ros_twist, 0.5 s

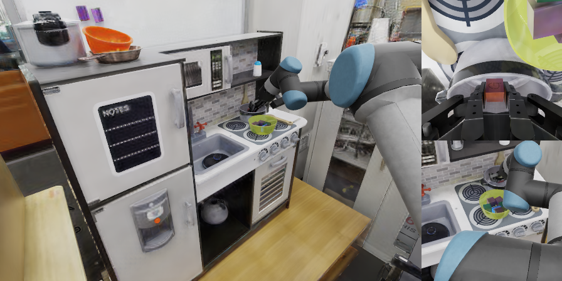R 873 -375 48, 61 -3 -79, 4 100 0, 24. Camera 225 445 464, 67 -57 -48, -67 -75 -5

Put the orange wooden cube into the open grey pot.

twist: {linear: {x: 0.006, y: 0.000, z: -0.008}, angular: {x: 0.00, y: 0.00, z: 0.00}}
gripper: {position: 0.000}
